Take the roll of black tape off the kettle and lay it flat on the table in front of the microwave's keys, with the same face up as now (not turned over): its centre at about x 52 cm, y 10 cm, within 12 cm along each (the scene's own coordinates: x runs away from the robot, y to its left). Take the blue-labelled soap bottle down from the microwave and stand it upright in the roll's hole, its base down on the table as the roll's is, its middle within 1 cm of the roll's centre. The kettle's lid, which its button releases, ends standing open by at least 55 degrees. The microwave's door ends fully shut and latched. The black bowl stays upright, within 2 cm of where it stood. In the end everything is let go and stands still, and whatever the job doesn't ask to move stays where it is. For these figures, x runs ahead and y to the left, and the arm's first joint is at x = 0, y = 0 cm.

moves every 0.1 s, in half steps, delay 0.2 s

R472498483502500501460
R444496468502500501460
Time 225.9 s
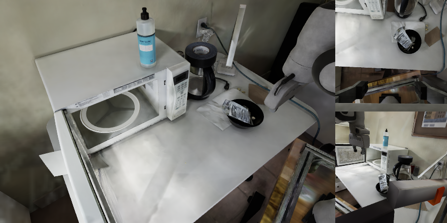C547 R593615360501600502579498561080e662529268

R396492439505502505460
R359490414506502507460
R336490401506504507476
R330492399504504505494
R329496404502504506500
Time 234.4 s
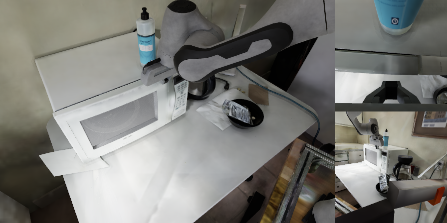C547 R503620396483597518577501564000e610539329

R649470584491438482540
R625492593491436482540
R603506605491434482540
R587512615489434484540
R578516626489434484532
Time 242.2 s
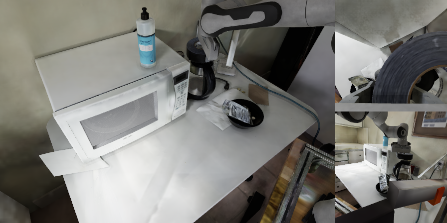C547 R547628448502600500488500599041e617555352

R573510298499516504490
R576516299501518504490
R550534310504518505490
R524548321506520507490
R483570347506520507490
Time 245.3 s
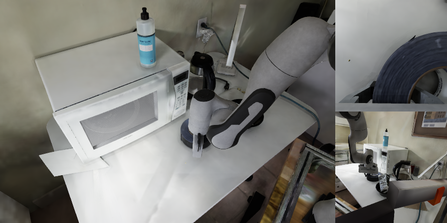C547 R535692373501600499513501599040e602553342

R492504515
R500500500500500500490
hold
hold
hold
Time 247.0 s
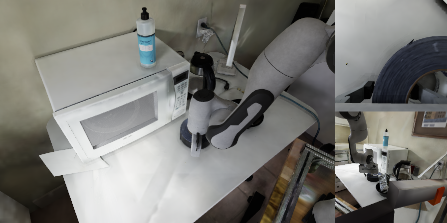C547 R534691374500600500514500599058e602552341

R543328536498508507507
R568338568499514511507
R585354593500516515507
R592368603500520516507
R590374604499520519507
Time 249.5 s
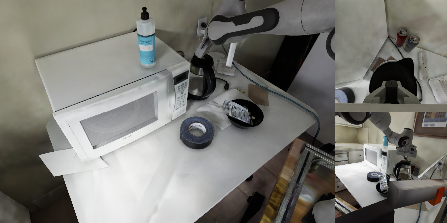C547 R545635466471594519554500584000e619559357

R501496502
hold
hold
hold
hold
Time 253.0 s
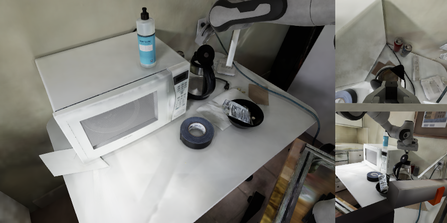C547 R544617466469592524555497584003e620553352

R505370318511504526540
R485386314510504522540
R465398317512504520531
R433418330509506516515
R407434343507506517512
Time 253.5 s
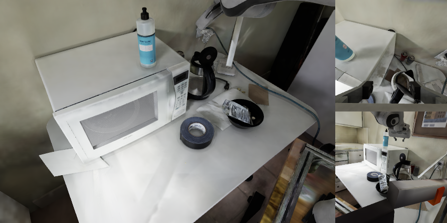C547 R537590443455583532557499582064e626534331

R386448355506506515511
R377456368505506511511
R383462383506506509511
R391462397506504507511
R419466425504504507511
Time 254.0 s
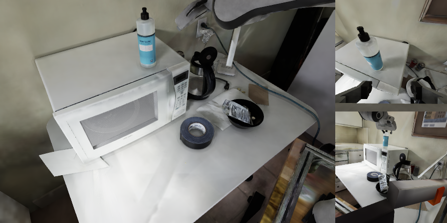C547 R516577416449577538559500580067e625528316

R442470447504502505511
R471480477501502504511
R488490493501502502511
R497494503500502500511
R499498502500500500511
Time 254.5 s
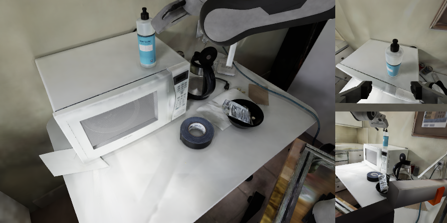C547 R502572402446574541561500579067e622528314

R499498502500500500511
R499498502500500500511
R499496502500500500511
R501498502500500500511
R500498500500500500511
R502500499500500500511
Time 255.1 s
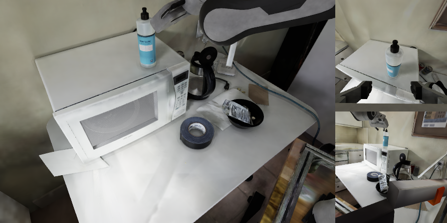C547 R501572403446574541561500579067e622528314

R502500499500500500511
R493512512499500498511
R483524528499500498511
R463536545499500498511
R445546563498500501511
R430542569498500501511
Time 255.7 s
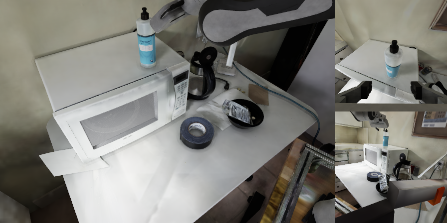C547 R501573404447574541561499579067e621529316

R419536568498500501511
R420528557498500501511
R424520548498500501511
R441510535500500500511
R455502525500500500511
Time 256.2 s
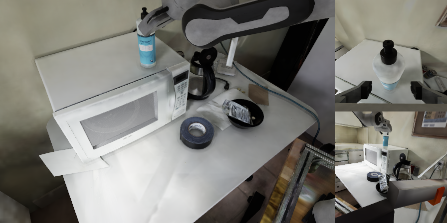C547 R491581415447574541561500579067e613537328

R473496514500500500511
R485492504502500499511
R492492500501500498511
R495492495501500498511
R495494495501500498511
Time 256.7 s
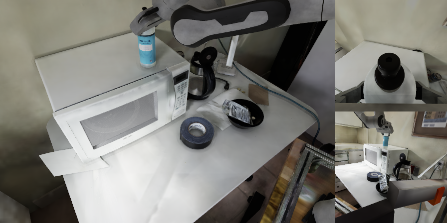C547 R484583420446574540561501579067e608543334

R495494495501500498511
R496496495501500498511
R499498496499500498511
R501498498500500500511
R502500499500500500511
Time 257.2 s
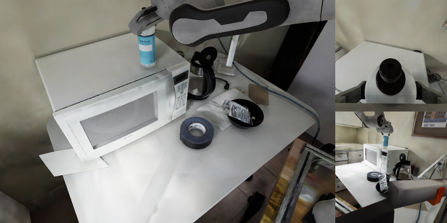C547 R484582420447574541561500579067e607543334

R502500501500500500511
R502500499500500500511
R501500498500500500480
R501498498500500500480
R501500498500500500481
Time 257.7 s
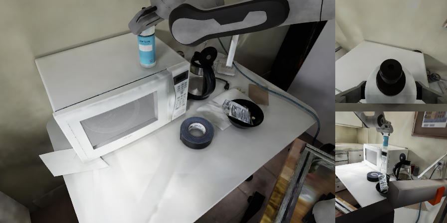C547 R484582420447574541561500579066e607543333

R501500498500500500488
R501500498500500500488
R501500498500500500488
R501478498
R503458497
R528430482
R551410465
R595430437498504501490
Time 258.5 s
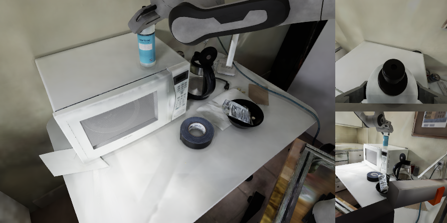C547 R484580420447574541561500579059e608542332

R634460414
R664496393496504499490
R682516384
R689530380501504496490
R689534380503504495490
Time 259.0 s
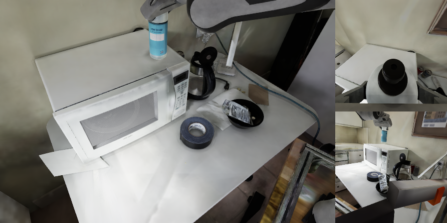C547 R498569411447573542564502577059e618532320

R677562388503506497490
R665586397503506497490
R629628426
R595658447
R558678468
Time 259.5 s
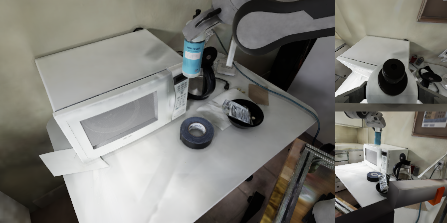C547 R526577393450575543566501575059e633523295

R533686483
R517688495
R507690502
R502684508
R501678510
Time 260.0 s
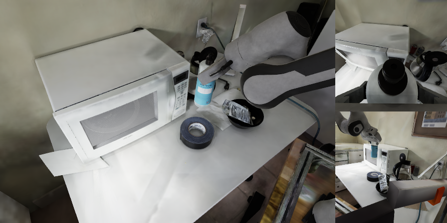C547 R537607386451575545567500574059e633523296

R499650511
R496626509
R494588508504496501490
R492558508504496501490
R492528508506496500490
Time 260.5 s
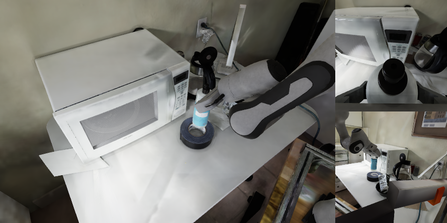C547 R538637387451575544568502573059e621529315

R492510510506496500490
R494500510506494500490
R496500509506496498490
R498500509506496498490
R498502509504496499490
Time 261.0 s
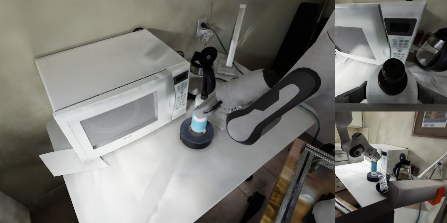C547 R537642387450575544568502574059e618532321

R498502507
R497504505
R499504504
R499504502
R501504502
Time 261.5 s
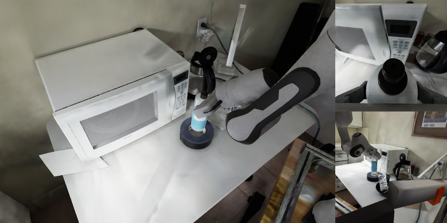C547 R537642387450574544567500575059e617532321

hold
hold
hold
hold
R499498496
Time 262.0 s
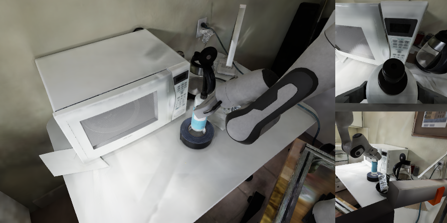C547 R537642388450574544566500575059e617532322

R499498496
hold
hold
hold
hold
R502508499
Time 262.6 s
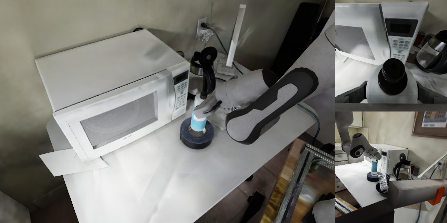C547 R537642388450574544566500575059e617533322

R501518498
R501538498
R501558496
R501578496
R499592498
R496582501
R495568505
R495550505
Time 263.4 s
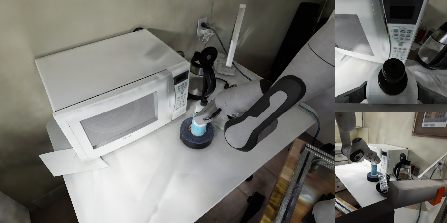C547 R538652387449574544567501575059e613537328

R497534505
R497518503
R497510503
R499506502
R499504502
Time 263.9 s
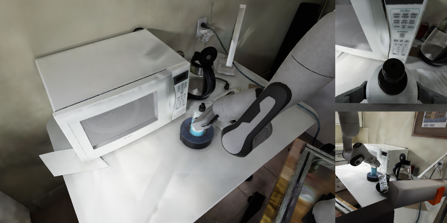C547 R537659387449574543567502574059e610542334

R499504502
R499504502
R499504502
R499504502
R499504502
R501504502
R501504502
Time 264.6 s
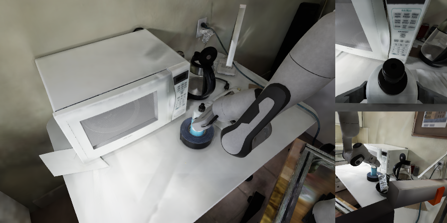C547 R537659387450574544566501575059e609542334

hold
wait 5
R502504499500502500519
R502504499500500500519
R502504499500500500517
R500498500502500499509
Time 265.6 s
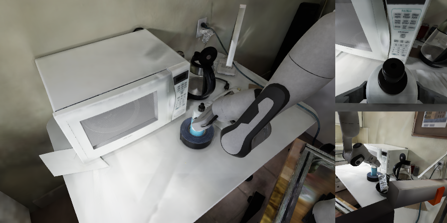C547 R537660387450574544566500575064e609543334

R498492501502500501509
R498490501502500501509
R511480489500500500509
R525470477500500500509
R549442453498500499509
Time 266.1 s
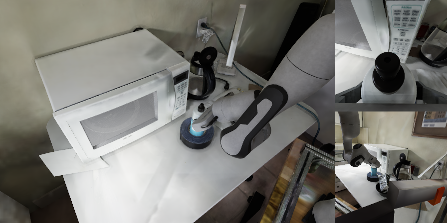C547 R537661387450574545566500575068e608543334

R573416433497500497509
R588388418492500494509
R596372412489502491509
R589386422489502489509
R580408437491504488509
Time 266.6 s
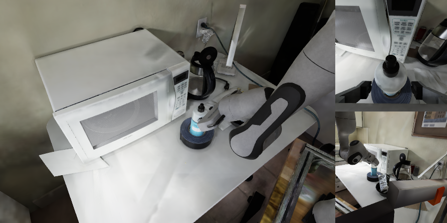C547 R542652382449574544565500576068e614536327

R564446454494506491509
R547478468496506493509
R533498477496504495509
R522508482495504495509
R519508485495504497509
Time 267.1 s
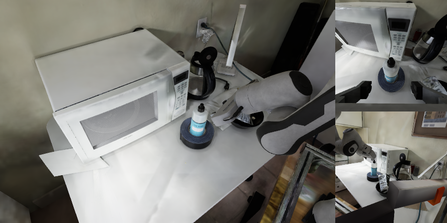C547 R550638375452577542565500576068e627525307

R517506487495504497509
R515502488497504497509
R512498491498502499509
R509494494499502498509
R505492496500502500509
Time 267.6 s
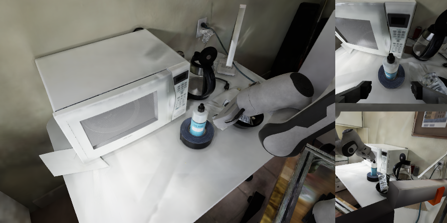C547 R552639374453578541566500575068e628525307

R502494499502500499509
R500496500500500500509
R498500501500500500509
R498502501500500500509
R498502501500500500509
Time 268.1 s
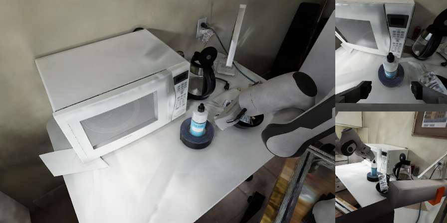C547 R553638373454579541567500575068e629524304

R498502501500500500509
R498502501500500500509
R498502501500500500509
R498502501500500500509
R498502501500500500509
R498502501500500500509
R499502502500500500509
R499502502500500500509
R499502502500500500509
R498502501500500500509
R498502501500498500509
R498502501500498500509
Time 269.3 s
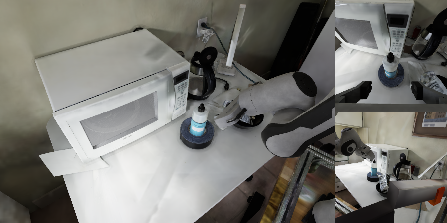C547 R553638373454579541567500574068e629524304

R498502501500498500509
R498502501500498500509
R498502501500498500509
R498502501500498500509
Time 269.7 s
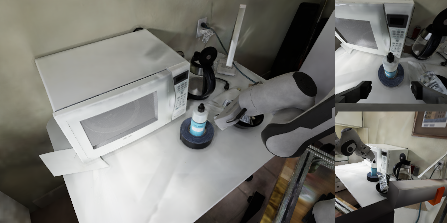C547 R553638373454579541567500574068e629524304

done
